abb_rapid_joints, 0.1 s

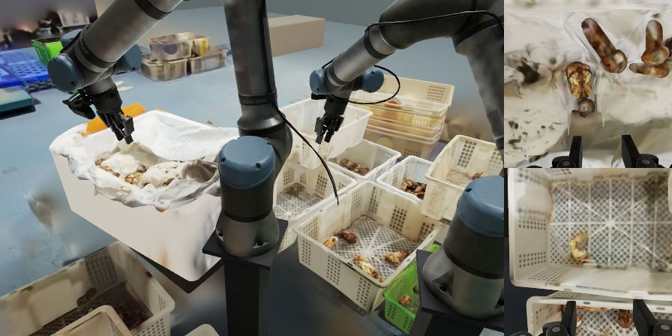R joints -52 -132 -85 -53 104 -23, 593 143 403, -13 20 -97, 86 -47 -21, 52. L joints 1 -99 -116 -59 76 -74, 190 699 510, 22 -5 -97, 26 96 1, 38. Camera -580 16 979, 81 28 -52, 33 -94 0
T_ROB_R: MoveAbsJ [-52.1,-131.9,-85.2,-53.4,103.8,-23.1], vmax, fine, tool0;
T_ROB_R: g_MoveTo 51.6;
T_ROB_L: MoveAbsJ [0.5,-98.9,-116.3,-59.1,76.5,-73.6], vmax, fine, tool0;
T_ROB_L: g_MoveTo 37.9;

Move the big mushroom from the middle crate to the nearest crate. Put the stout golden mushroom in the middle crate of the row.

T_ROB_R: MoveAbsJ [-50.2,-139.0,-82.6,-52.5,104.3,-27.9], vmax, fine, tool0;
T_ROB_R: g_MoveTo 51.2;
T_ROB_L: MoveAbsJ [2.5,-101.6,-120.5,-54.5,72.0,-69.8], vmax, fine, tool0;
T_ROB_L: g_MoveTo 38.1;
